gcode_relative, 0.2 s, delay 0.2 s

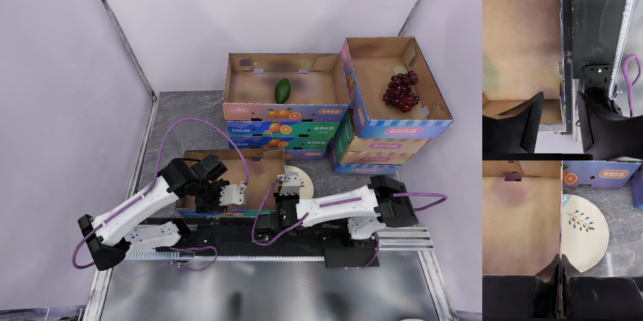R 133 -78 139, 88 -8 -47, -5 -100 8, 3. L 91 176 186, 1 -31 -95, -100 8 -3, 46. Camera -180 47 955, 49 3 -87, -1 -100 -5

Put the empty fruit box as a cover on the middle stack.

T1 G91 G1 X-2.3 Y-18.2 Z2.1 A0.6 B1.1 C0.8 S0.0
T2 G91 G1 X11.7 Y14.4 Z17.6 A-0.1 B-3.1 C0.6 S45.5
